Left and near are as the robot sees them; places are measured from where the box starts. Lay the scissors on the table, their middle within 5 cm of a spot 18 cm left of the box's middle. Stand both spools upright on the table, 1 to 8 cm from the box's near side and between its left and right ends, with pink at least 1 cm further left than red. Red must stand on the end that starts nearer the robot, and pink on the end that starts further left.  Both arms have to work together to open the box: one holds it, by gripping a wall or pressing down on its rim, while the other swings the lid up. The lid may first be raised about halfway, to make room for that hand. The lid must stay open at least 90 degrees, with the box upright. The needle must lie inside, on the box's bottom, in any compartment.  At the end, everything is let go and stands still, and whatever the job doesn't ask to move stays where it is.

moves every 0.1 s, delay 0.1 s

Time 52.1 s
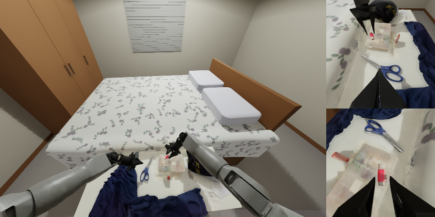C540 R511708343442575468455503589035e585635266 L465695324577562511514501401000e378604237 E500540

hold
R499502498500499500500
R497503497
R497503497
R497502499
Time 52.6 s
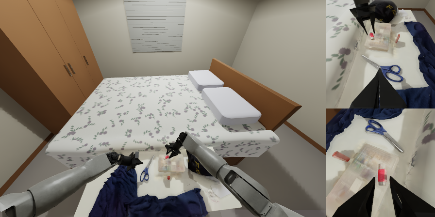C540 R511708343443575467454504589035e585635267 L465695324577562511514501401000e378604237 E500540

R497501500
R497501500
R497501500
R497502499
R497502499
R497501500
R497501500
R497501500
R497502500
R497502499
R497502499
R497502499
R497503498
R497503498
R497502498
R497502498
R497503498
R497502498
R497502498
R497502498
R497502498
R497502498
R497502498
R497502498
R497502498
R497502498
R497502498500501501495
R497503498500501501495
R497502497499500500492
R499502496499500500492
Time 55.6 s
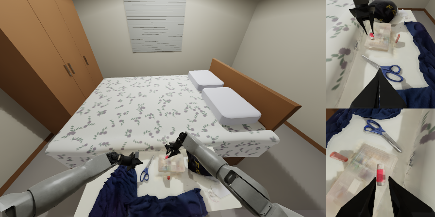C540 R510709343442575468455503589025e585636266 L465695324577562511514501401000e378604237 E500540

R500501496499500500492
R501500498500500500492
R502500499500500500492
R501500500500500500492
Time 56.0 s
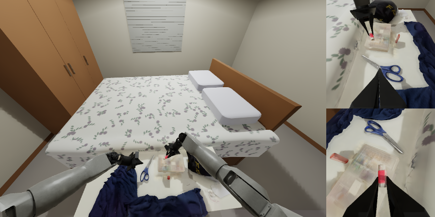C540 R509709343442575468455503589018e584636266 L465695324577562511514501401000e378604237 E500540

R501500500500500500495
R501500500500500500495
R501500500500500500506
hold
